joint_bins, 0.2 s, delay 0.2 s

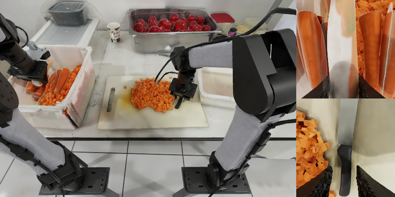R joints 16 103 65 -46 5 40, 324 -155 36, 12 -7 -99, -42 -91 1, 37. L joints 28 97 83 -61 0 31, 323 406 147, 23 11 -97, -4 -99 -13, 30. Camera -82 -2 562, 61 -1 -79, -1 -100 1

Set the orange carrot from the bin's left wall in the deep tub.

128 128 128 128 128 128 98 128 128 128 128 128 128 0
